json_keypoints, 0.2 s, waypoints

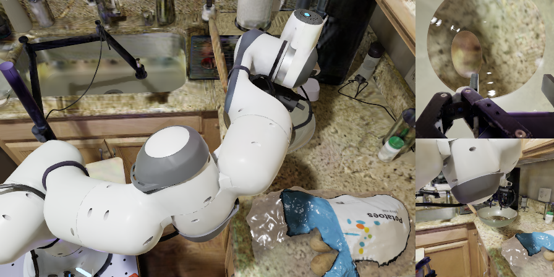R 632 234 126, -6 12 -99, -65 74 13, 75. Camera 251 -358 863, 17 57 -80, 96 -29 0
{"arm": {"points": [639.4, 219.3, 244.6, 663.6, 198.1, 119.6, 601.2, 269.1, 131.7]}}

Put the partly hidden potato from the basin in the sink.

{"arm": {"points": [649.7, 206.5, 238.7, 680.7, 174.2, 117.5, 615.8, 244.4, 119.9]}}
